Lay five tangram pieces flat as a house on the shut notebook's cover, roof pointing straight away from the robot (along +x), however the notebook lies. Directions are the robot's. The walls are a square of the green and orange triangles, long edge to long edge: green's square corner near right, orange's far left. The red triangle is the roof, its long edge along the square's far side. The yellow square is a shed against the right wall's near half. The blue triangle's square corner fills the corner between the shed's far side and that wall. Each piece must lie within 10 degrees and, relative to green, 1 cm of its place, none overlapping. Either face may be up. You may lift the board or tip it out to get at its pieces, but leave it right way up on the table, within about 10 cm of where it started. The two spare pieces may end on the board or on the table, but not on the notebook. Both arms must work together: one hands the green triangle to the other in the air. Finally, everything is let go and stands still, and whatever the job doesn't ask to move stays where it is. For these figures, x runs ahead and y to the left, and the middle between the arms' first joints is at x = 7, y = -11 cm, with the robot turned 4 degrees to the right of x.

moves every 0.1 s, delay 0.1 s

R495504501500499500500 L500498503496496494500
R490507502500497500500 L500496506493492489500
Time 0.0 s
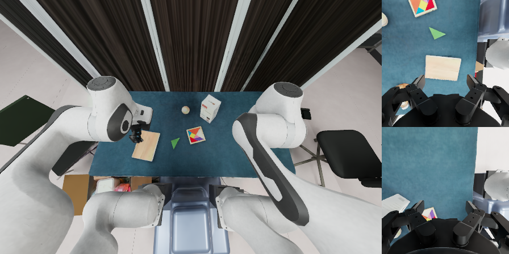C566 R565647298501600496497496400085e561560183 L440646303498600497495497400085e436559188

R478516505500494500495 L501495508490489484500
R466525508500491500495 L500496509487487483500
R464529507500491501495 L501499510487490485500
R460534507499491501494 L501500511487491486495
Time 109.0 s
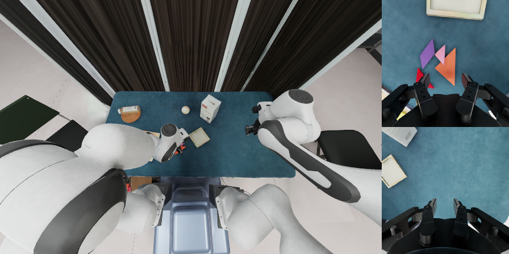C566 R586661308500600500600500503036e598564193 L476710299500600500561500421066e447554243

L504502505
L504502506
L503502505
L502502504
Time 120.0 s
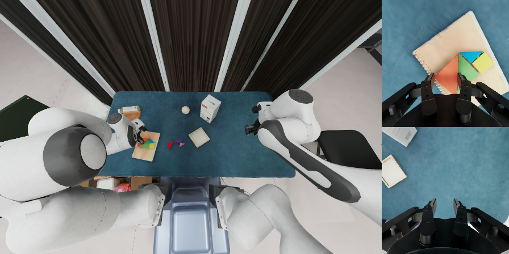C566 R586661308500600500600500503036e598564193 L410713314500600500573500432046e430557253

L503497500
L502496499
L501496499
L500496498
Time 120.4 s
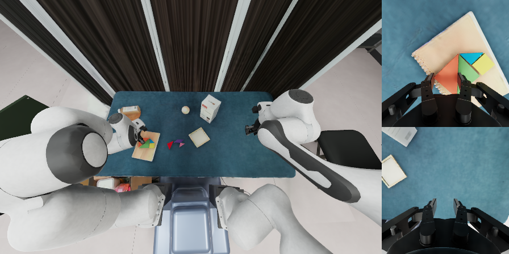C566 R586661308500600500600500503036e598564193 L410713315500600500573500432046e430557254

L500496498
L501496499
L501496499
L501496499
L501497498
L502498498
L502499497
L502500496
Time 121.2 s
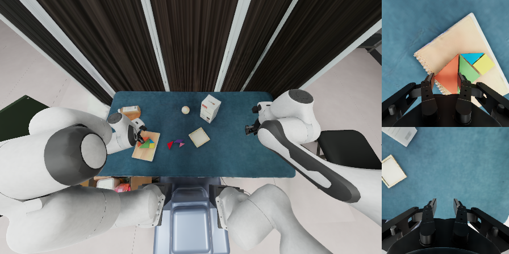C566 R586661308500600500600500503036e598564193 L410712315500600500573500432046e430557253

L501500496
L501500497
hold
hold
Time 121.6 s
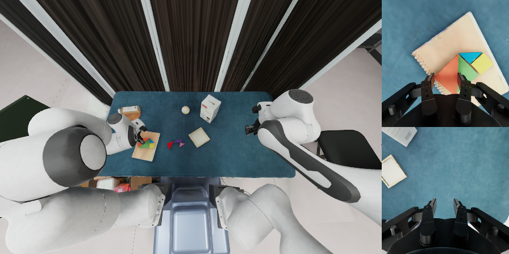C566 R586661308500600500600500503036e598564193 L411712314500600500573500432046e430557252

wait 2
L500502501
L499503501
L499504501
L499505501
L499506501
L499506501
L499507501
L499507501
L499507501
L498507502
L498507502
L498507502
L498507502
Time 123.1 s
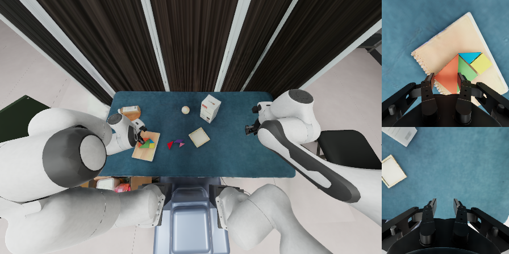C566 R586661308500600500600500503036e598564193 L411712314501600500574500432046e430557253

L498506502
L498505503
L499502503
L499500504
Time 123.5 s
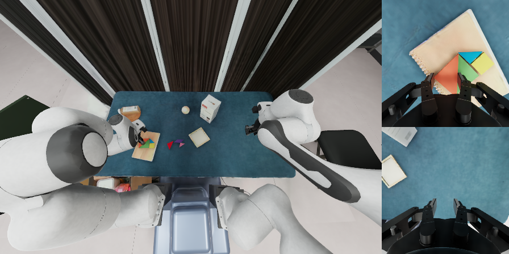C566 R586661308500600500600500503036e598564193 L411714313500600500573500432046e430558254

L499499504
L499500502
hold
hold
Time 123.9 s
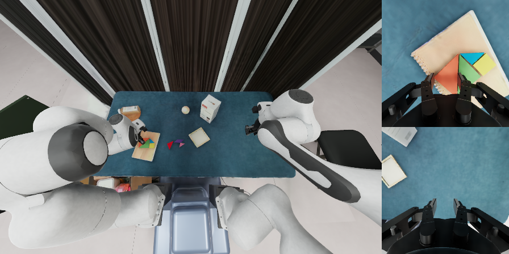C566 R586661308500600500600500503036e598564193 L410714315500600500573500432046e430558255

hold
hold
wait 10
L501499500500500500516
L501499500500500500516
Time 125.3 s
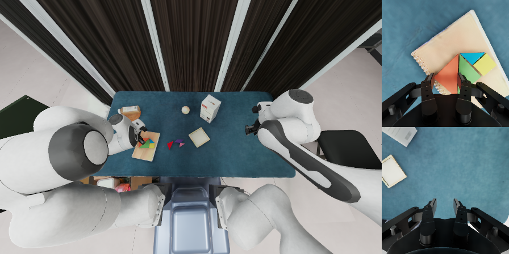C566 R586661308500600500600500503036e598564193 L410714314500600500573500432046e430558255

L501499500500500500516
L501499500500500500513
hold
hold
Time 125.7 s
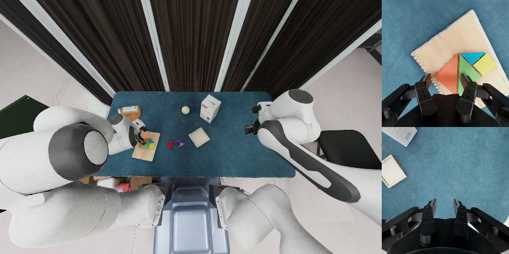C566 R586661308500600500600500503036e598564193 L410714314500600500573500432062e430558255

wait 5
L505490499500499500500
L509480499500498500500
L524477497500495500500
L536476496501492501500
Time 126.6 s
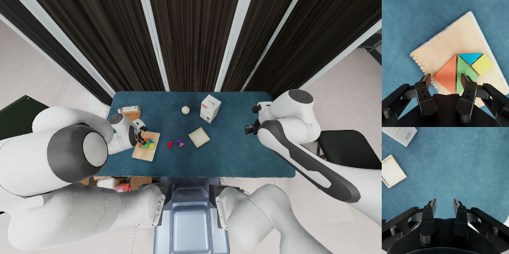C566 R586661308500600500600500503036e598564193 L413712315501600499575499433062e431557253

L543480493501491501500
L548486488501490501495
L549492485501490501495
L548495485501489501495
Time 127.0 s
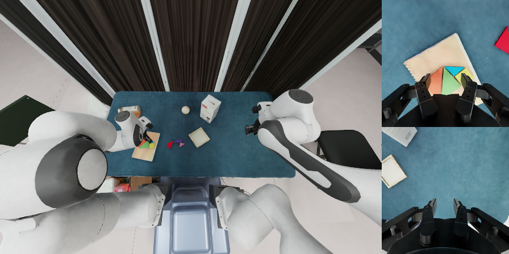C566 R586661308500600500600500503036e598564193 L424708315501600500580499440060e434555247

L534496488501492501500
L533496489501492502500
L535496490501491502500
L541497490502490502500
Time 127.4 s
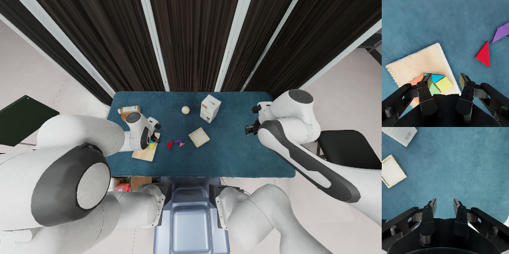C566 R586661308500600500600500503036e598564193 L437708312501600499585498448057e437554245

L533497491502493501500
L532499491502493501500
L528500492502493501500
L527501492502493501500
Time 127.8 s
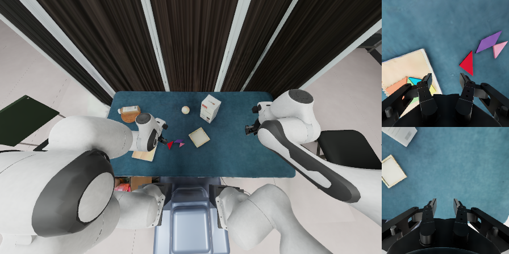C566 R586661308500600500600500503036e598564193 L449708310501600498590498456057e440554244

L525502493502493501500
L521502494502494501500
L513502496502496501500
L510504496502497501500
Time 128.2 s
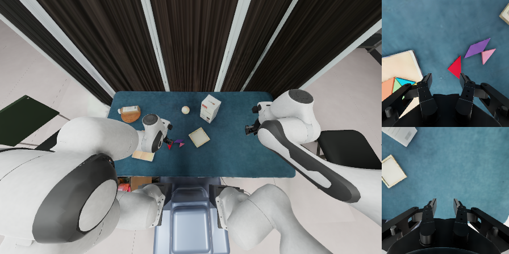C566 R586661308500600500600500503036e598564193 L456708309501600498592499461057e442554244

L508505497502497501500
L509506497502497501500
L510507497502498501500
L510508497503498501500
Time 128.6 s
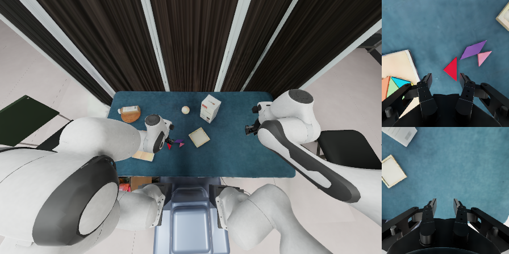C566 R586661308500600500600500503036e598564193 L458708309501600498593499464057e442554244

L510509498502498501500
L507510498
L505509498
L503509499
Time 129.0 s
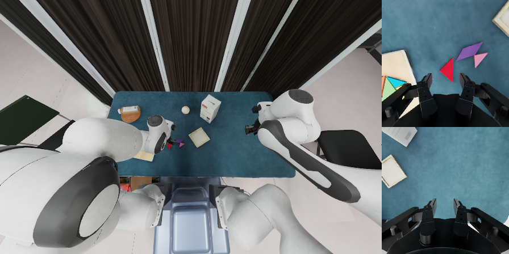C566 R586661308500600500600500503036e598564193 L460708308500600498594499465057e443554244

L502508500
L502508500
L502507500
L501507499
